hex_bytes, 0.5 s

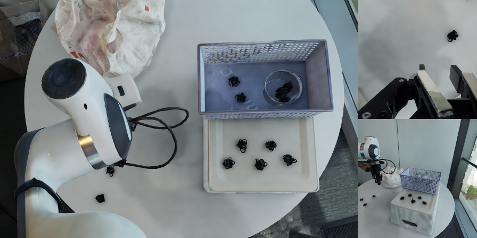R -211 770 146, -3 100 -1, -92 -2 39, 40. Camera 933, -7 98 19, 100 7 0

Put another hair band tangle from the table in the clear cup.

950A40C4B8038027FF8D1
